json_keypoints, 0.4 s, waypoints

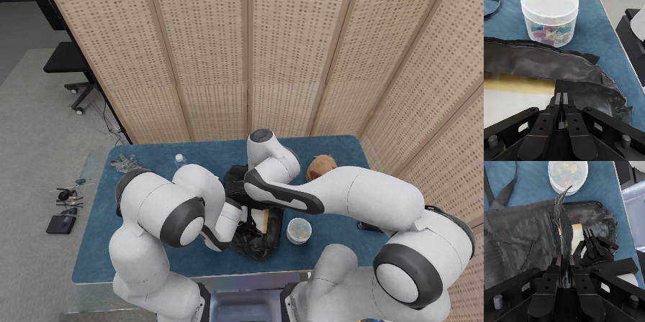R 345 -70 245, -8 -5 -100, -95 31 6, 7. L 259 -61 38, -11 -68 -72, -99 7 8, 1. Camera -115 -6 1145, 57 1 -82, 0 -100 -2
{"right": {"points": [355.3, -64.0, 364.4, 358.1, -73.9, 244.0, 332.6, -65.7, 245.8]}, "left": {"points": [272.1, 21.3, 124.9, 248.4, -60.1, 39.3, 269.6, -61.6, 37.5]}}

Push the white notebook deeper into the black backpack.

{"right": {"points": [355.4, -63.8, 364.4, 354.8, -72.8, 244.3, 335.8, -66.7, 245.6]}, "left": {"points": [261.9, 21.8, 120.5, 236.4, -59.9, 35.7, 256.4, -61.4, 33.6]}}
